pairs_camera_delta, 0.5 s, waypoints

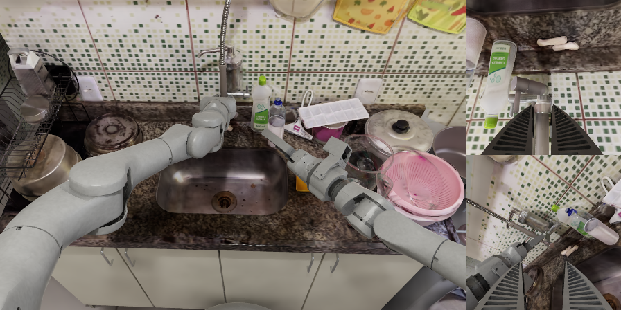R 111 -40 1007, -53 -48 70, 55 43 71, 68. L -29 -181 1179, 9 -39 92, -100 -6 8, 29. Camera 1030, -3 -62 -79

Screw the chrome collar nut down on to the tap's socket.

R: position x=+0 y=+0 z=+0 rotation rx=-0.1 ry=+0.0 rz=-0.1 grip=+2 | L: position x=-1 y=-1 z=+0 rotation rx=+0.5 ry=+7.7 rz=+10.2 grip=-1
